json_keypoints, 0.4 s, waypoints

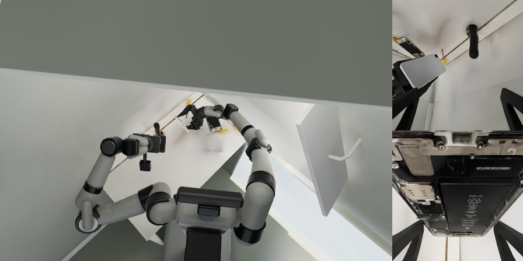R 461 144 186, -25 82 -51, 44 56 70, 75. L 274 247 319, 54 -4 -84, 1 100 -4, 89. Camera -149 34 1245, 47 3 -88, 10 -99 2
{"right": {"points": [491.1, 45.4, 246.5, 439.6, 117.4, 152.6, 481.8, 171.1, 218.9]}, "left": {"points": [209.3, 251.9, 419.9, 274.8, 301.5, 316.8, 274.0, 192.5, 321.7]}}

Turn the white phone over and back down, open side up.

{"right": {"points": [503.2, 41.3, 238.8, 489.3, 90.5, 127.0, 502.2, 133.2, 157.1]}, "left": {"points": [209.3, 251.9, 419.9, 274.8, 301.4, 316.8, 274.0, 192.6, 321.7]}}
